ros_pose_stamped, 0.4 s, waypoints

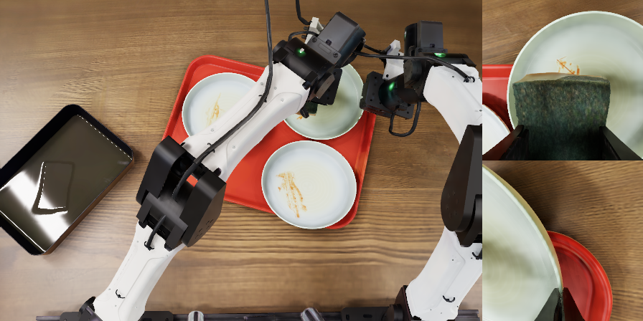R 426 -229 39, 22 28 -93, -17 -93 -32, 2. L 441 -104 111, 42 -14 -90, -29 -96 1, 44. Camera 29 31 901, 31 -1 -95, -2 -100 0
right_pose: {position: {x: 0.4260, y: -0.2290, z: 0.0391}, orientation: {x: -0.978, y: 0.103, z: -0.098, w: 0.154}}
right_gripper: {position: 0.0022}
left_pose: {position: {x: 0.4408, y: -0.1043, z: 0.1106}, orientation: {x: 0.964, y: -0.140, z: 0.224, w: 0.038}}
left_gripper: {position: 0.0435}

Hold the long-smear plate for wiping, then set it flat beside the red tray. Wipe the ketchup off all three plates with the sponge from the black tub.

right_pose: {position: {x: 0.4251, y: -0.2297, z: 0.0361}, orientation: {x: -0.979, y: 0.105, z: -0.088, w: 0.151}}
right_gripper: {position: 0.0000}
left_pose: {position: {x: 0.4397, y: -0.1029, z: 0.1071}, orientation: {x: 0.965, y: -0.141, z: 0.219, w: 0.035}}
left_gripper: {position: 0.0334}
